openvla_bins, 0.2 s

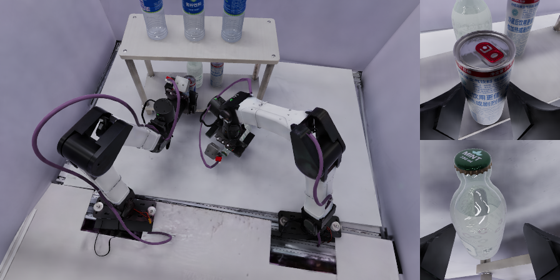R 90 -17 896, 0 41 91, -81 -53 24, 86. L -76 -173 871, 37 -80 47, 93 34 -15, 49. Camera 828, 2 -46 -89

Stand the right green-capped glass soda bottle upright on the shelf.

128 128 128 128 127 127 233 130 125 134 128 128 127 68
